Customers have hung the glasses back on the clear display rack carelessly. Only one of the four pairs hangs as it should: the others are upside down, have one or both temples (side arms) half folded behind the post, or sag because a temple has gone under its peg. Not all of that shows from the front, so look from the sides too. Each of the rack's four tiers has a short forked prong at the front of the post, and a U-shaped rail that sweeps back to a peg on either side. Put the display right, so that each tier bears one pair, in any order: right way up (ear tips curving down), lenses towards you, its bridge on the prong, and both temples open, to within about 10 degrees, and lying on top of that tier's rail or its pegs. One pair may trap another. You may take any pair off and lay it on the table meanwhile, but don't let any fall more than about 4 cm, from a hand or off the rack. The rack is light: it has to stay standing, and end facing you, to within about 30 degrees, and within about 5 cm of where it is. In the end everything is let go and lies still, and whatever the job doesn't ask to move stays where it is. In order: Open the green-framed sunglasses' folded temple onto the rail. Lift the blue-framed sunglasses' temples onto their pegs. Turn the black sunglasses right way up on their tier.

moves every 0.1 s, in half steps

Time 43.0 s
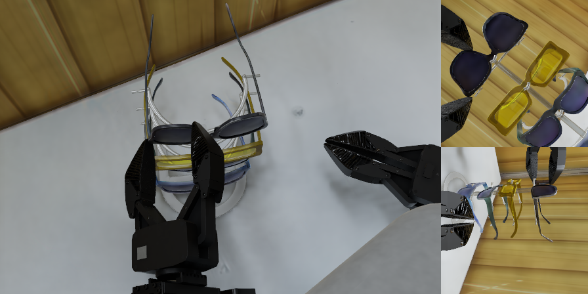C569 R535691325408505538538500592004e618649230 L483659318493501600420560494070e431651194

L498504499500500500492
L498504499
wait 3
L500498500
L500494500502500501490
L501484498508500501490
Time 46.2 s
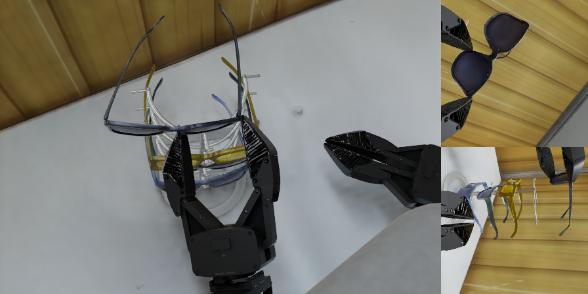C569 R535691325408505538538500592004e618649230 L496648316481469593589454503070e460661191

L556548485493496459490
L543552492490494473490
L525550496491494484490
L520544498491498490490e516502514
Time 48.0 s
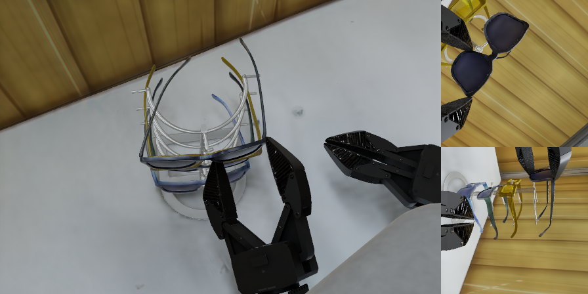C569 R535691325408505538538500592004e618649230 L503659313474479594578439508070e470662192

L458494456508506503490e439494475
L443500438503506503490e422488456
L439502430501508503490
L446504435498506499490
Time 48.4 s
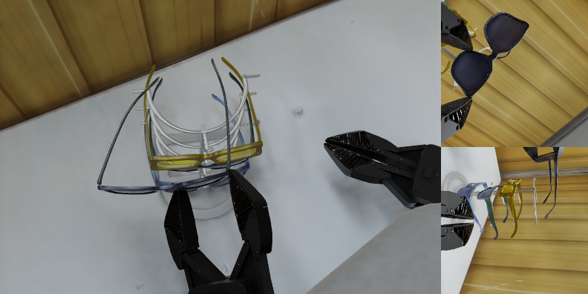C569 R535691325408505538538500592004e618649230 L492658302478475594579439503070e457660185

L461510442494506500490
L483516458492504499490
L493528470490504499490e488488466
L504532482490502499490
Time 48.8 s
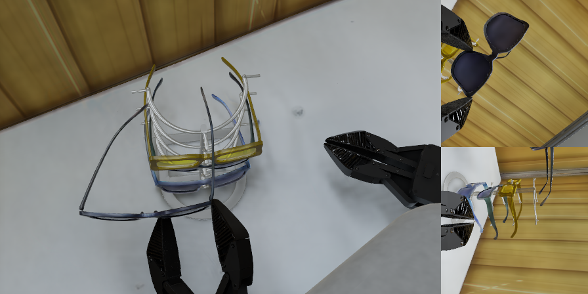C569 R535691325408505538538500592004e618649230 L488660295481479596579439502070e451657178

L502534488489502501490
L516526497494502500490
L532520498496504501490
L546514503
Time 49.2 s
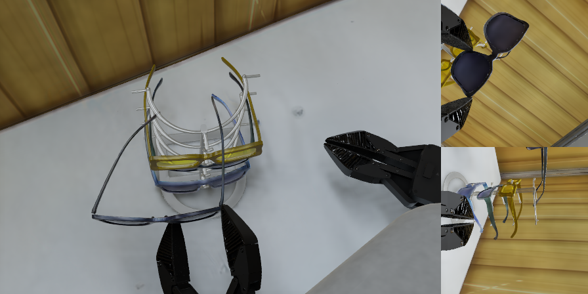C569 R535691325408505538538500592004e618649230 L492663295483482597579439503070e452657178

L549512504496504501490
L544510502
L534510501
L523510500498502499490
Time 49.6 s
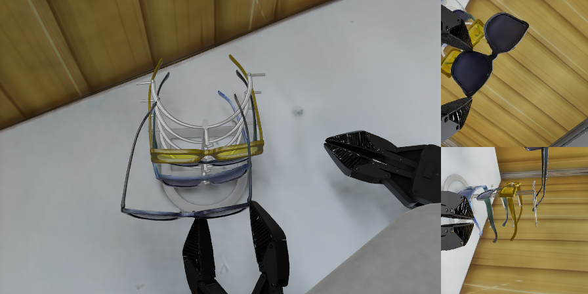C569 R535691325408505538538500592004e618649230 L500664297484482597579439502070e457659179

L520510498
L504508495
L492502493500500500490
L484496490504498501490e503496484
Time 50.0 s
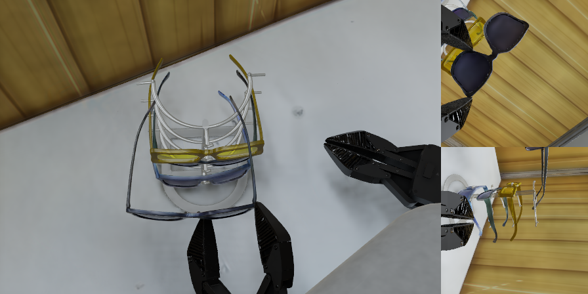C569 R535691325408505538538500592004e618649230 L501664296485482597579439501070e458659179

L484492492506496500490e509498486
L487486500506494500490
L497478508508496501490
L504486527504494499490
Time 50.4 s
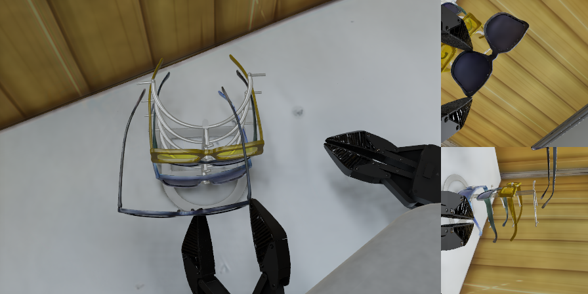C569 R535691325408505538538500592004e618649230 L499659297482476595579439499070e461660180

L507498542502494501490
L515500562502492501490
L521504573499492502490
L523510567494490500490
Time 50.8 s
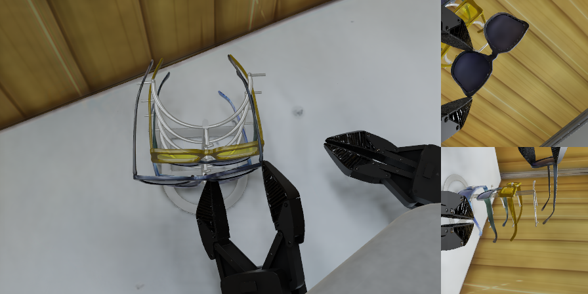C569 R535691325408505538538500592004e618649230 L503659309478476594579439503070e469662188

L518516553488490498490
L512516534490492499490
L505510521494496500490e501502528
L501508511e489502519
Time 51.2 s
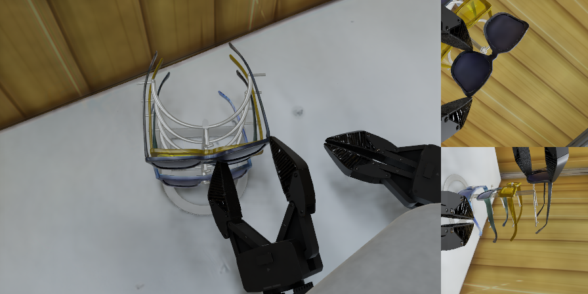C569 R535691325408505538538500592004e618649230 L505661315473481594578438510070e474663193

L503502503
L501506498
L498506499
L498506499
L498506499
L498504499
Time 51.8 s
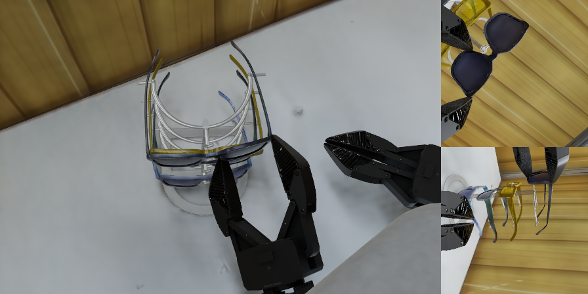C569 R535691325408505538538500592004e618649230 L505661315473481595578439510070e473663194

hold
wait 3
L501500503
L501498504498502499490
L500496513498504499490
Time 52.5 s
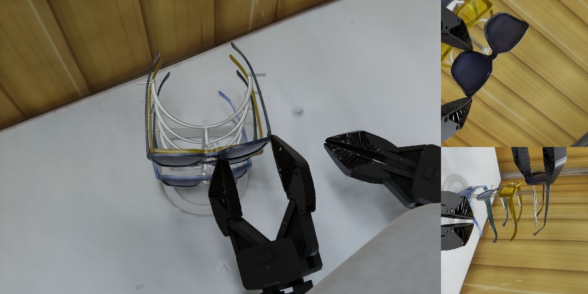C569 R535691325408505538538500592004e618649230 L505662316474483595578439511070e472663195

L499490516500506500490e471500524
L499492523e474500531
L500492525
L500498523
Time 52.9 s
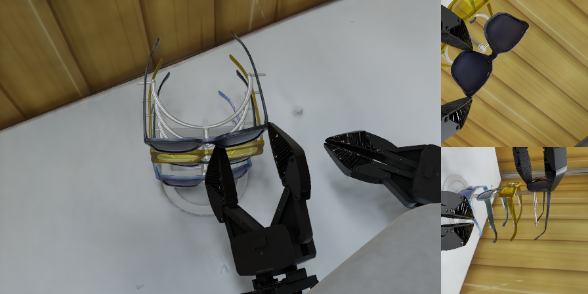C569 R535691325408505538538500592004e618649230 L504662319476483596579439509070e468663198

L501500522
L499506515499500502490
L497508509497500501490e488498517
L498514506e488498517
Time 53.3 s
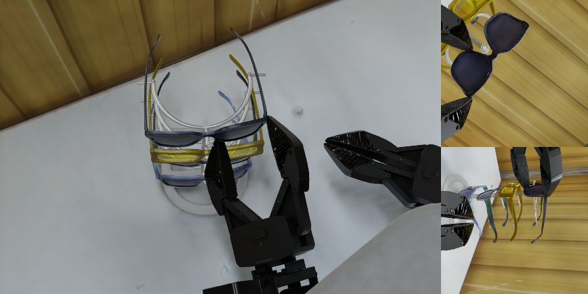C569 R535691325408505538538500592004e618649230 L504663322476485596579439510070e468663201

L501516503500502500490
L502516501
L502508501
hold
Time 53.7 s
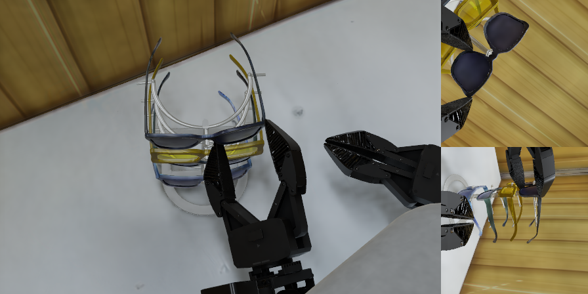C569 R535691325408505538538500592004e618649230 L504666322477485596579440510070e468662202

hold
hold
hold
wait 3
L500498500498500499515
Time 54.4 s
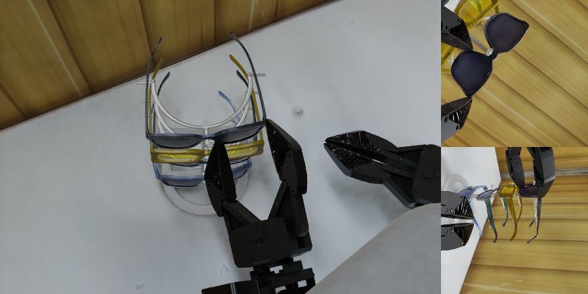C569 R535691325408505538538500592004e618649230 L504666322477485596579439510071e468662202

L500500500498500499515
L498498499500500500512
L498502499499500502506
hold
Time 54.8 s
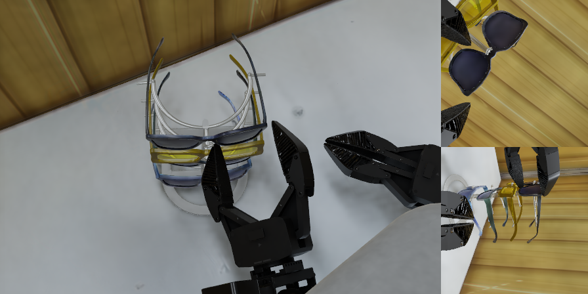C569 R535691325408505538538500592004e618649230 L504666322477485596579439510084e468662202

hold
hold
hold
L501500496
L502500494
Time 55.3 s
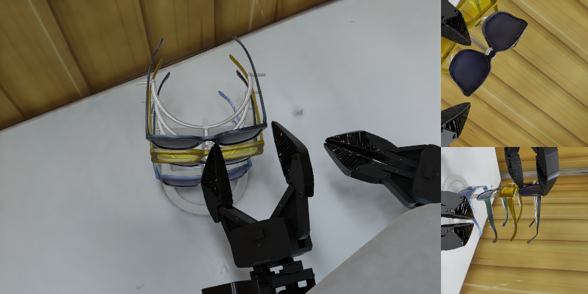C569 R535691325408505538538500592004e618649230 L504666322477485596579440510084e468662202

L504500482
L505502472
L507510456
L506514445
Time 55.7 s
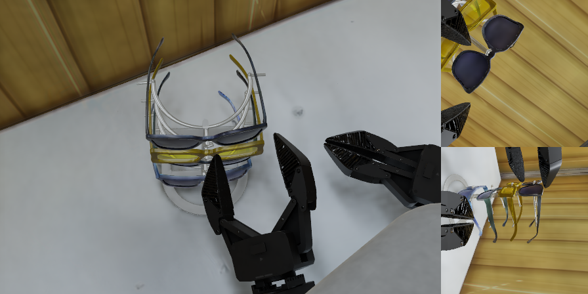C569 R535691325408505538538499592004e618649230 L504665318477484596580440509084e467663200

L491520440499506497500e468496464
L475522438501510498500e447492463
L471520454502510501500
L477514469500508500500
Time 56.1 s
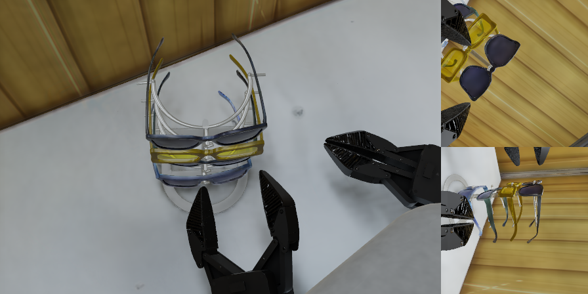C569 R535691325408505538538499592004e618649230 L500668307482483597580440504084e458661193

L489508482
L497504490
L503502497
L503502497
L503502497
L503502497
L503504497
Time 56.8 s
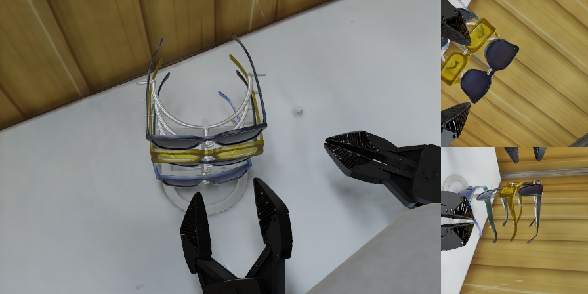C569 R535691325408505538538499592004e618649230 L499669306483484597580440503084e456661192

L503502497
hold
hold
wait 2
R508500496499500502540
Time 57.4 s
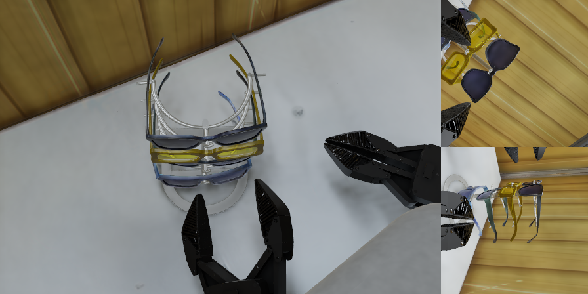C569 R535691325408505538538499592007e618649230 L499669306483484597580439503084e456661192

R515500494499500502540
R527502490498500499540
R534504486498500499539
R532502488501500498528
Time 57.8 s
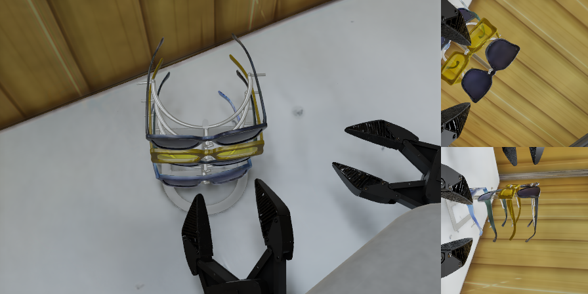C569 R539690324408504538538500592057e619647229 L499669306483484597579439503084e456661192

R525506489501500498517
R515504493498500499506
R508504496
R503504499
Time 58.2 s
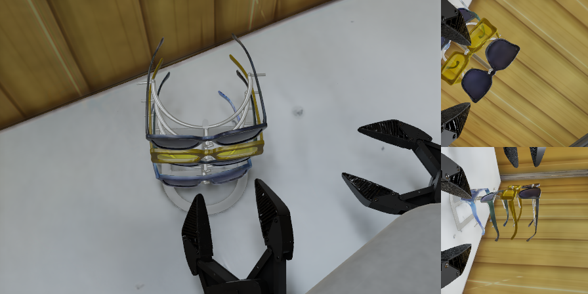C569 R542691322408504538538500592069e620647228 L499669306483484597579439503084e456661192

hold
hold
hold
hold
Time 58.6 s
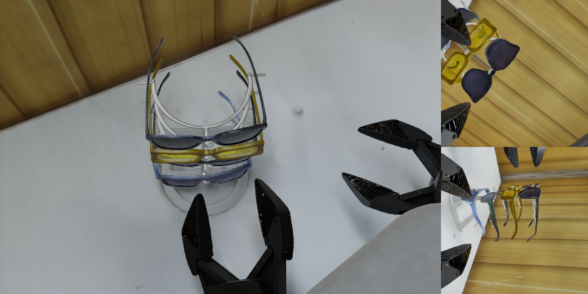C569 R542691322408504538538500592069e620647228 L499669306483484597579439503084e456661192

hold
hold
hold
hold
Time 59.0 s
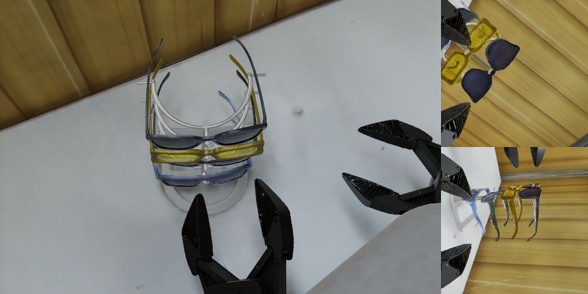C569 R542691323408505538538500592069e620647228 L499669306483484597579439503084e456661192

hold
hold
hold
hold
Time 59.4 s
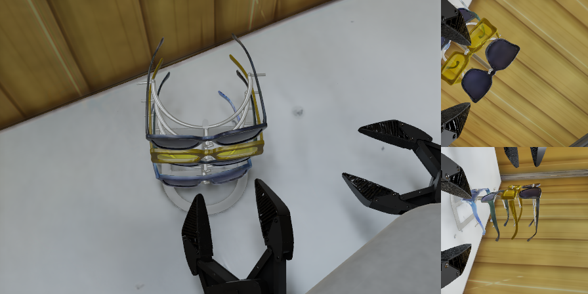C569 R542691322408505538538500592069e620647228 L499669306483484597579439503084e456661192

done
